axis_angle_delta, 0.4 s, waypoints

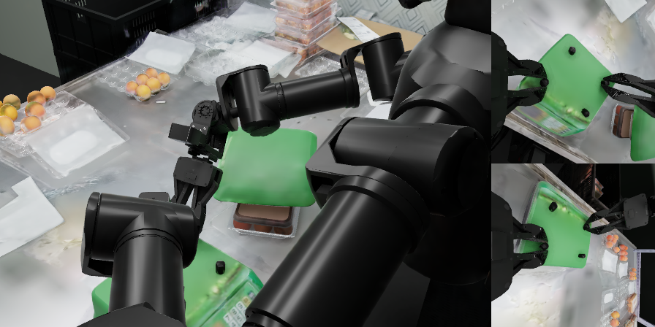R 444 165 97, -21 68 -70, 96 28 -2, 17. L 327 304 102, 22 -28 -93, -77 -64 1, 18. Camera -164 663 878, 52 -60 -61, -76 -66 0

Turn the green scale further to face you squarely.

right position: 0.7 0.2 0.2; rotation: 0.71 -0.61 -0.35 1.0; gripper: 3.8
left position: 0.6 0.1 0.0; rotation: -0.07 -0.99 0.13 1.1; gripper: 3.7
